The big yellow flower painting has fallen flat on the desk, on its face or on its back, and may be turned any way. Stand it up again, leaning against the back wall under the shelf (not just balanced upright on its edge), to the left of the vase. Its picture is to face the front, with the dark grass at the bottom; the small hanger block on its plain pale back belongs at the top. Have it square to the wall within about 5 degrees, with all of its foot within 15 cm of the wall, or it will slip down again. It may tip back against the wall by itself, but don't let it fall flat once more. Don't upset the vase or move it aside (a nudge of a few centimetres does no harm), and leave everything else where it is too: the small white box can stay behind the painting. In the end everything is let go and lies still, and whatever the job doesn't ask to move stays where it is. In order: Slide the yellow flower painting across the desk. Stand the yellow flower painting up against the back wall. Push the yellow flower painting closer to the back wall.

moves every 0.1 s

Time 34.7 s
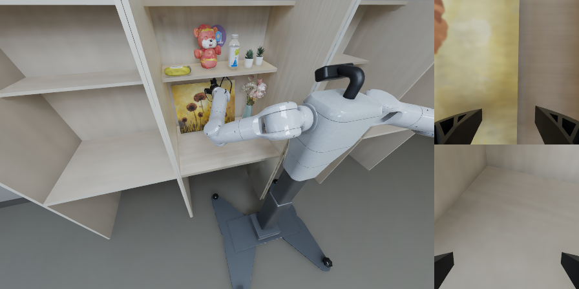C544 R684654484452559565581501559089e727585371 L489606527475510596497400509055e500608384

L502506505
L501506505
L501506505
L501506505
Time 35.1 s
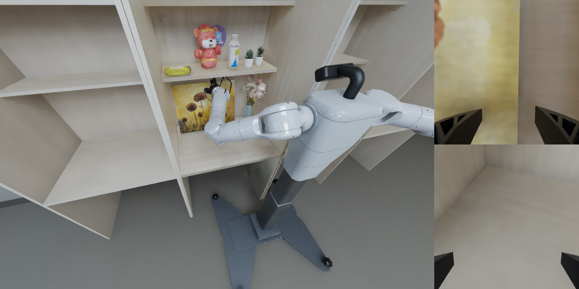C544 R684654484452559565581501559089e727585371 L488607529475510596497400509055e501608386

L502506504
L502506502
L502506501
L502506501
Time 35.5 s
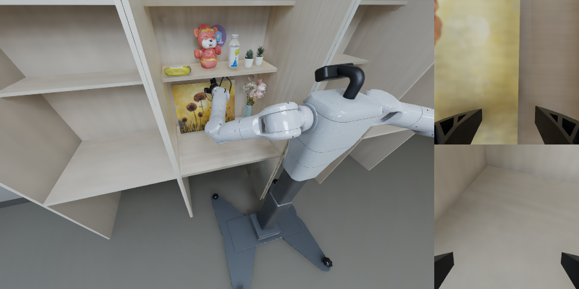C544 R684654484452559565581501559089e727585371 L488607530476510596497400509055e501607386

L502506500
L502504500
L501503500
L501503500
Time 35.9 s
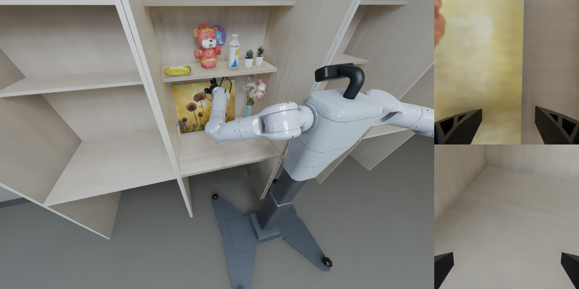C544 R684654484452559565581501559089e727585371 L489608530476510596497401510055e501608386

L501502500
hold
hold
hold
L501500494500500500534
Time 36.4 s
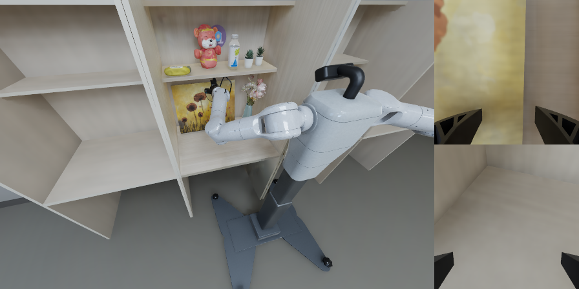C544 R684654484452559565581501559089e727585371 L489608530476510597497401510061e501608386

L503500488500500500534
L502500485500499500521
L501500485
L502500485
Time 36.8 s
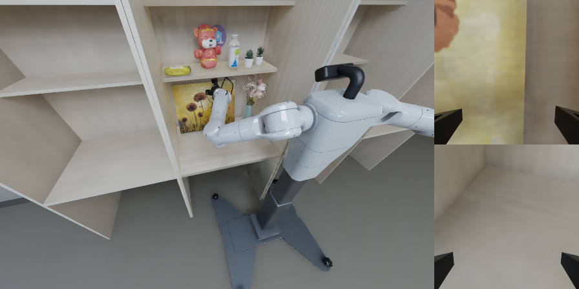C544 R684654484452559565581501559089e727585371 L491608524476510596497401510089e499608381

L501499485
L502499485
L501499485
L500500491
